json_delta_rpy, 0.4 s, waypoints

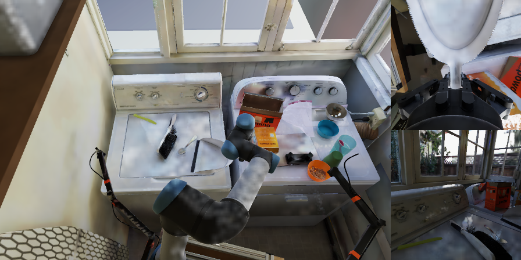R 561 -221 136, -1 -8 -100, 98 -19 0, 24. Camera -60 4 1242, 58 1 -81, 0 -100 -1

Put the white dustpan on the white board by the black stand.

{"arm": {"position": {"x": -82.0, "y": -91.2, "z": 141.2}, "rotation": {"roll": 0.1, "pitch": 0.1, "yaw": -33.0}, "grip": 0.00}}
